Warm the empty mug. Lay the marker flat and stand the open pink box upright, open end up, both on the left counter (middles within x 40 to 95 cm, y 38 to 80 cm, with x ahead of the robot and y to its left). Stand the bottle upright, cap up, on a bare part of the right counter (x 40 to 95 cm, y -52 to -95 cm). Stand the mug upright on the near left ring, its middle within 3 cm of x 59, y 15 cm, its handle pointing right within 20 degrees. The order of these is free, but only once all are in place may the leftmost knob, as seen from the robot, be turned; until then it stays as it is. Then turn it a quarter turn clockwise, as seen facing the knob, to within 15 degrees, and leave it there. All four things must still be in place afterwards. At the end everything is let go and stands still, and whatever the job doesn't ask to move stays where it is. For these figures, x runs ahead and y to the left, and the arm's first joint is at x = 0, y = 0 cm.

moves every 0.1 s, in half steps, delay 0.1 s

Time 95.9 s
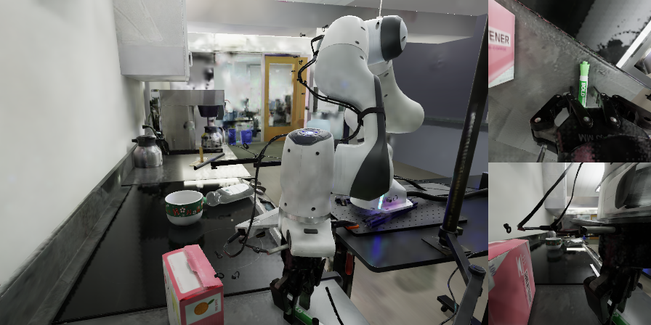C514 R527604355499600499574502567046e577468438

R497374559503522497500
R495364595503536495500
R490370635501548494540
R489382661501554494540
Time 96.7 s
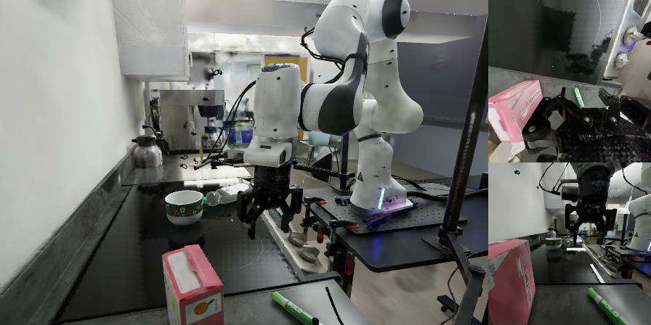C514 R513575381496600500594504534082e586450456

R469478677499558494500
R468486673497558493500
R465492666497558495500
R462496660497558495500
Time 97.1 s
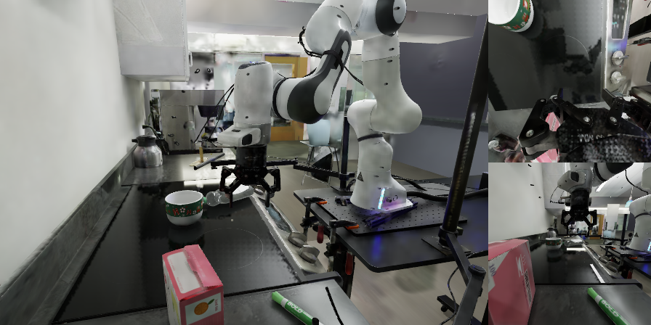C514 R503573408497600502600502505089e589446464

R459500655495558497500
R456504650495558497500
R454510650494556499500
R451514647494556499500
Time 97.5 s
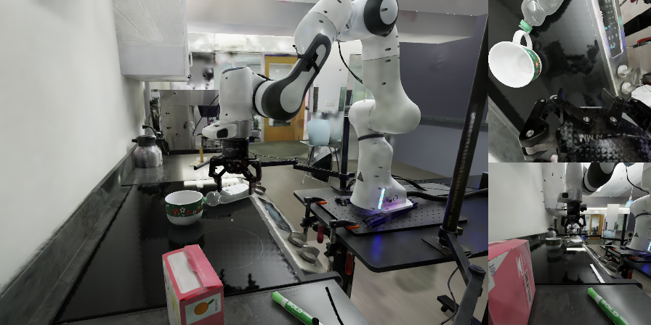C514 R493573433499600503597502477089e588445470

R449522644494558499500
R444532641494558499500
R439538638494558499500
R431542636494556499500
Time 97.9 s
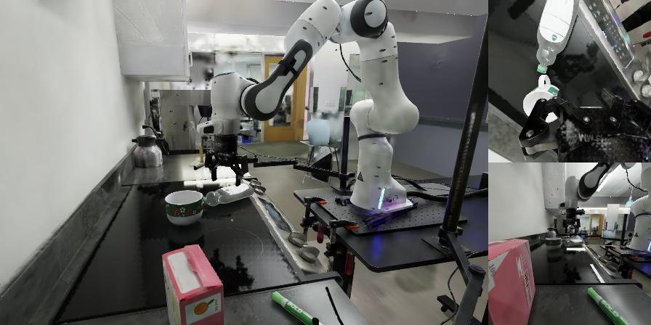C514 R485575458499600503586503450089e584446474

R429542624494552499500
R432540614494548499500
R445534580494538499500
R456526552494528499500
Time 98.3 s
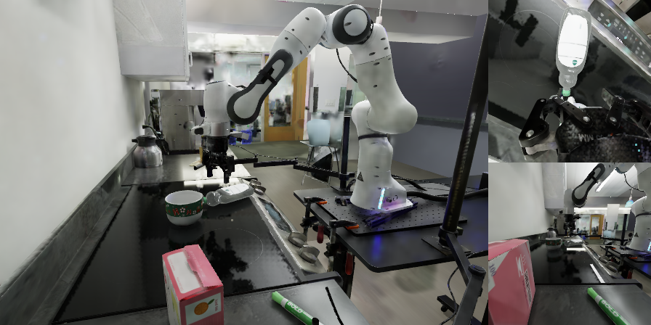C514 R476580480499600503571503429089e577450478

R471518518494518499500
R484510497494510499500
R492504488494506499500
R497502487494504499500
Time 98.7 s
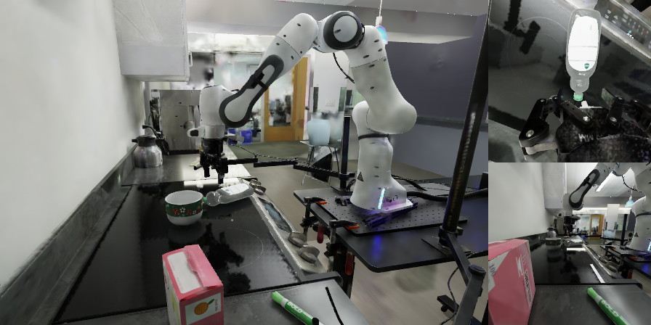C514 R472583486499600503565503424089e573453479

R499502487494504499500
R501502488495504497500
R500502490
R502502492
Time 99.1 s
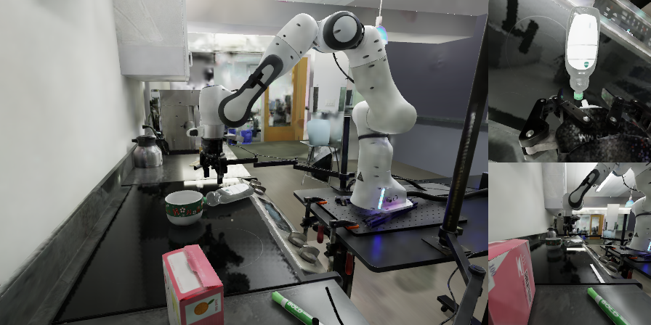C514 R471583485499600502563502423089e572453479

R503502495
R503500497
hold
hold
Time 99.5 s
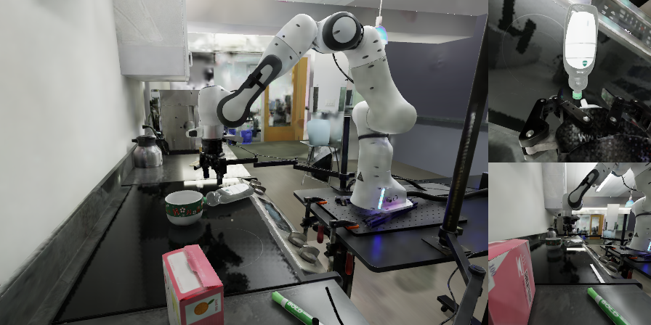C514 R471583484500600501563501422089e572454479

hold
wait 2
R501514504
R502528509
R502562509
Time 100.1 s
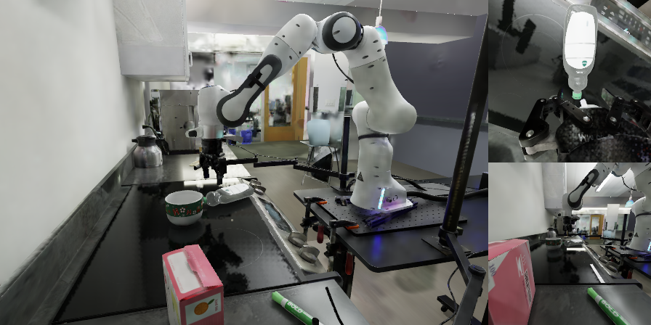C514 R472584484501600501563500422089e571454478

R500592510
R496602509
R492602507
R490580506
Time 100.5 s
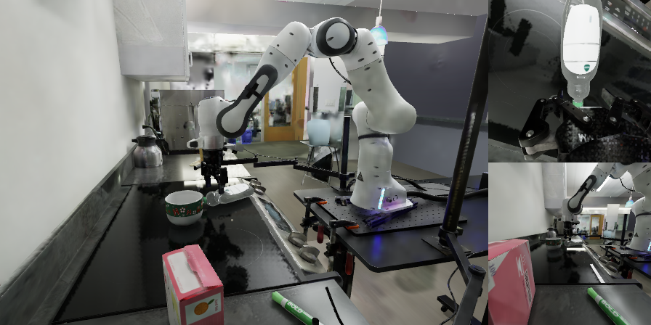C514 R473595485503600501562499422089e567458478

R487556503499500506500
R485528503498500508500
R485510503498498508500
R487500503498498508460
